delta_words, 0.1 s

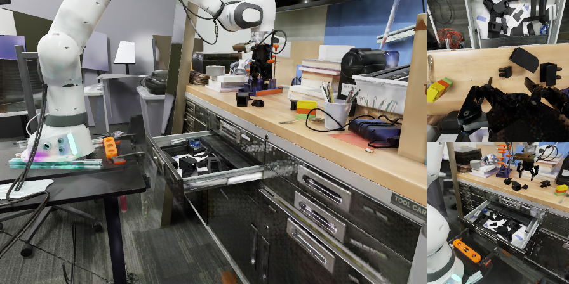R 185 184 1240, -2 100 -2, -31 1 95, 84. Camera 257, 0 31 95, 100 0 0

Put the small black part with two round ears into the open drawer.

R right 8 down 1 away 6 tipaway 1 ccw 7 tipright 1
